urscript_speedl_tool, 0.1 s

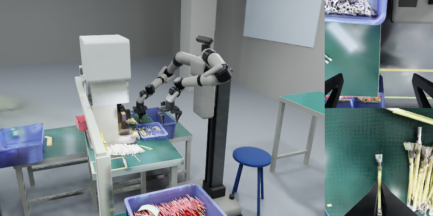R -166 811 1985, -1 100 1, -96 -1 -27, 3. L 46 685 1630, 0 100 -1, 94 1 35, 89. Camera 824, 0 34 94, 100 0 0

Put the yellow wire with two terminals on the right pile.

speedl(in_tool([-0.004, 0.003, -0.071, 0.00, 0.00, 0.00]), a=5) # right
rq_move(255) # right
speedl(in_tool([0.000, 0.000, 0.000, 0.00, 0.00, 0.00]), a=5) # left
rq_move(3) # left
